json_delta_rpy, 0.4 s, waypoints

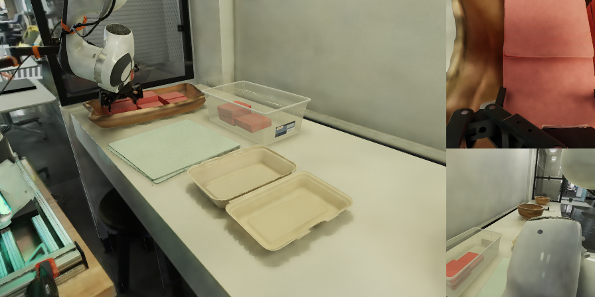R 447 381 54, 10 53 -84, 98 -19 0, 88. Camera 25 -689 409, 58 68 -45, 75 -66 -5

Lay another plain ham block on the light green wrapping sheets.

{"arm": {"position": {"x": 0.2, "y": 0.1, "z": -0.2}, "rotation": {"roll": 0.0, "pitch": -0.1, "yaw": 0.1}, "grip": 0.54}}
